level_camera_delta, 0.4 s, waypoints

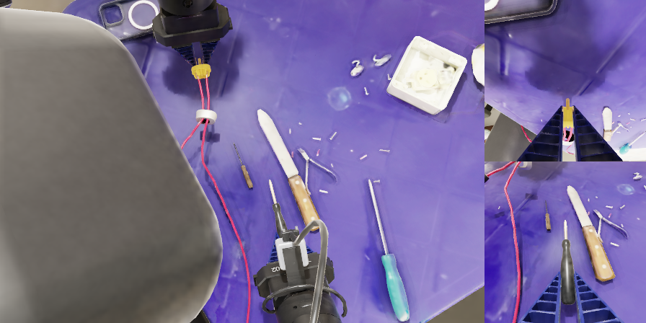R 70 992 29, -17 65 74, 97 0 23, 18. L -73 963 324, 5 95 -30, 98 0 18, 14. Camera 1028, 0 99 16, 100 0 0

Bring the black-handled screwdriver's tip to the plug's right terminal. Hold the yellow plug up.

R499516496500500500482 L500500499500500500486
